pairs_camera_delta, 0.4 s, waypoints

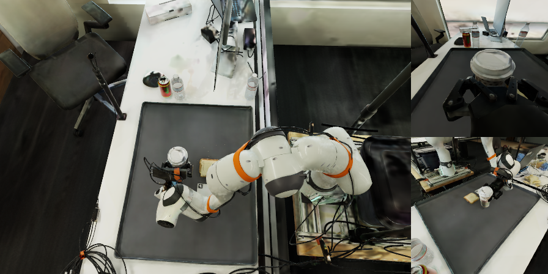R -124 100 1256, 7 -67 74, 100 5 -5, 76. Camera 1272, -1 -45 -89

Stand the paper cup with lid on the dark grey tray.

position x=+0 y=+10 z=+21 rotation rx=+0.0 ry=-0.2 rz=+0.0 grip=+1
